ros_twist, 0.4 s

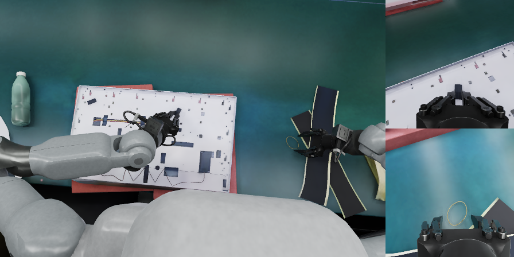R 336 -372 23, 9 41 -91, 97 -24 -1, 59. L 386 79 110, 62 -25 -75, -40 -91 -2, 14. Camera 115 -2 1073, 22 2 -97, 9 -100 0

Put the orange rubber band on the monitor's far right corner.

right_twist: {linear: {x: 0.005, y: 0.011, z: -0.010}, angular: {x: 0.00, y: 0.00, z: 0.00}}
right_gripper: {position: 0.059}
left_twist: {linear: {x: 0.000, y: 0.000, z: 0.000}, angular: {x: 0.00, y: 0.00, z: 0.00}}
left_gripper: {position: 0.000}
